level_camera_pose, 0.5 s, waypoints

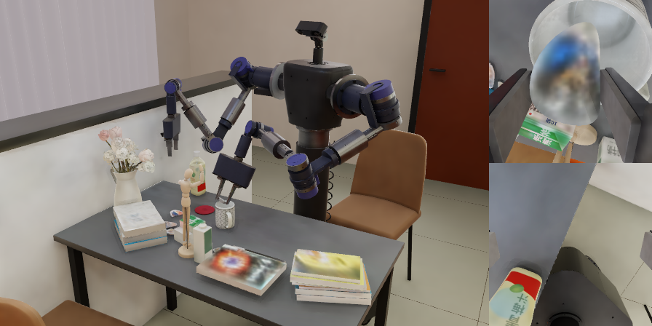R -349 710 2124, -2 100 1, 15 -1 99, 90. L -87 772 1693, -36 92 -18, 87 26 -43, 40. Camera 891, 0 34 94, 100 0 0
R413678781498600501515499599090 L478693673464592482587526457040

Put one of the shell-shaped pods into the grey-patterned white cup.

L478694673464592482587525457055
